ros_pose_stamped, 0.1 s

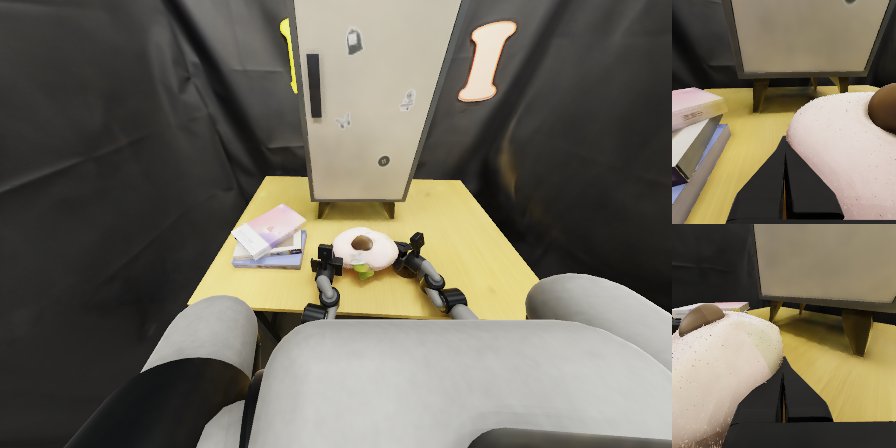R 499 -123 75, 75 66 0, 66 -75 0, 0. L 481 80 71, 99 -16 -1, -16 -99 0, 0. Base. Camera 63 61 597, 71 1 -70, 0 -100 -1
right_pose: {position: {x: 0.4989, y: -0.1225, z: 0.0749}, orientation: {x: -0.661, y: -0.249, z: -0.663, w: 0.247}}
right_gripper: {position: 0.0000}
left_pose: {position: {x: 0.4807, y: 0.0796, z: 0.0710}, orientation: {x: 0.708, y: -0.059, z: 0.701, w: 0.056}}
left_gripper: {position: 0.0000}
base: {forward: 0.0000, left: 0.0000, turn_left: 0.000}

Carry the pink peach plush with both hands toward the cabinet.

right_pose: {position: {x: 0.4982, y: -0.1177, z: 0.0683}, orientation: {x: -0.661, y: -0.253, z: -0.659, w: 0.255}}
left_pose: {position: {x: 0.4795, y: 0.0764, z: 0.0648}, orientation: {x: 0.708, y: -0.057, z: 0.702, w: 0.058}}
base: {forward: 0.0000, left: -0.0001, turn_left: 0.000}
